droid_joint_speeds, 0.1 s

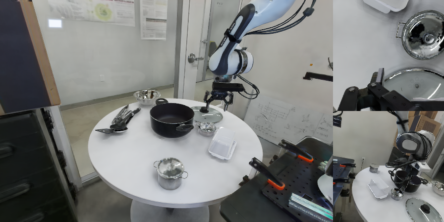R joints -10 32 -3 -123 5 155 23, 546 -126 125, 0 2 -100, 63 77 2, 81. Camera 45 542 509, 74 -51 -45, -55 -83 2

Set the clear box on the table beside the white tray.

[0.11, -0.13, -0.05, -0.25, 0.03, 0.10, 0.17, 0.01]
